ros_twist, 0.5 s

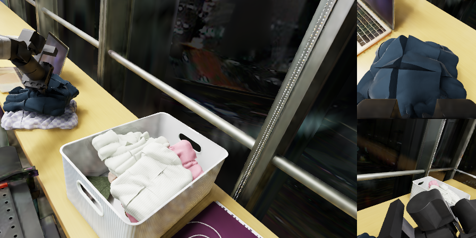R 431 478 109, 42 56 -72, 79 -61 -1, 12. Camera 310 -412 551, 59 64 -48, 79 -57 21

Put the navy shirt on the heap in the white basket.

twist: {linear: {x: -0.002, y: 0.003, z: 0.000}, angular: {x: 0.00, y: 0.00, z: 0.00}}
gripper: {position: 0.000}
